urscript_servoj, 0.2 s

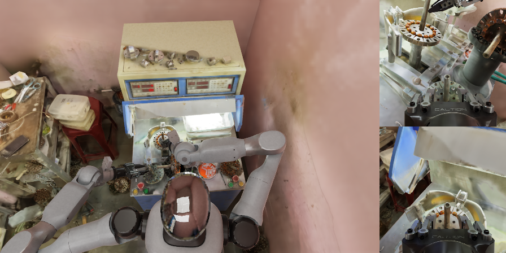R joints -134 -69 108 118 133 -10 58, 464 147 189, 61 43 -67, 57 -82 0, 43. L joints 151 -21 -99 -123 -69 18 41, 310 237 97, 38 -73 -56, -73 -61 31, 43. Camera -107 -6 1263, 52 2 -86, 6 -100 2
servoj([-2.3431, -1.2014, 1.8861, 2.0591, 2.3247, -0.1741, 1.0119]) # right
rq_move(145) # right
servoj([2.6331, -0.3697, -1.7273, -2.1506, -1.2049, 0.3208, 0.7116]) # left
rq_move(146) # left

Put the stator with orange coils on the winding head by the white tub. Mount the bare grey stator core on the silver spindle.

servoj([-2.3594, -1.2162, 1.8733, 2.0279, 2.3035, -0.1744, 0.9929]) # right
rq_move(148) # right
servoj([2.6336, -0.3338, -1.7013, -2.1555, -1.2155, 0.3059, 0.6677]) # left
rq_move(148) # left
